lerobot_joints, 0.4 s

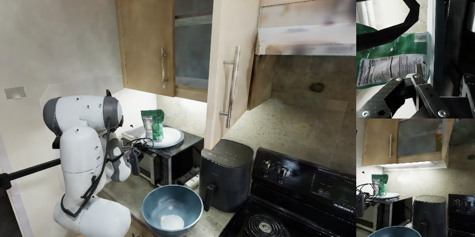R joints 20 0 28 -154 -134 100 72, 496 281 289, 99 4 13, 12 1 -99, 42. Camera -225 -515 836, 75 57 -33, 61 -79 0
{"j1.pos": 19.8, "j2.pos": 0.1, "j3.pos": 28.0, "j4.pos": -153.5, "j5.pos": -133.6, "j6.pos": 100.1, "j7.pos": 72.4, "grip.pos": 48}

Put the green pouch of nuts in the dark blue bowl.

{"j1.pos": 20.7, "j2.pos": -2.1, "j3.pos": 28.7, "j4.pos": -155.3, "j5.pos": -131.5, "j6.pos": 101.0, "j7.pos": 72.2, "grip.pos": 47}
